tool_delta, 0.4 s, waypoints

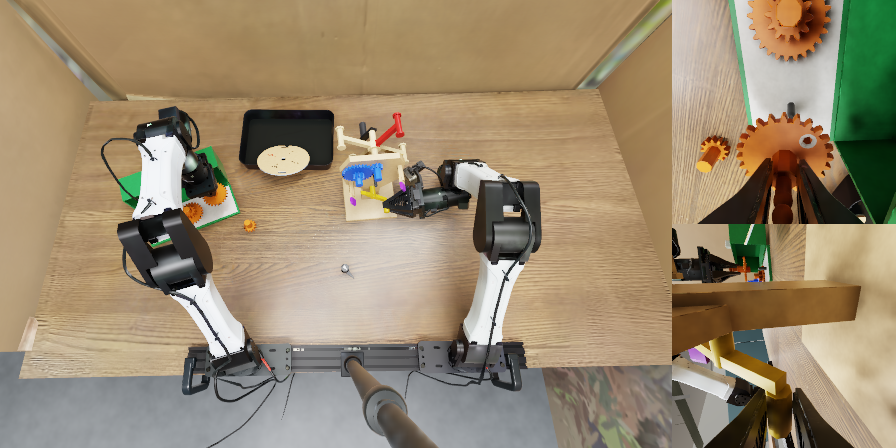R 124 829 337, -97 23 -8, 23 97 2, 15. L -327 792 366, 1 100 -1, -35 1 94, 16. Camera 893, -1 94 33, 100 1 0

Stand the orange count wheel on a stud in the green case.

R500500500500500500485 L506502508500500498485
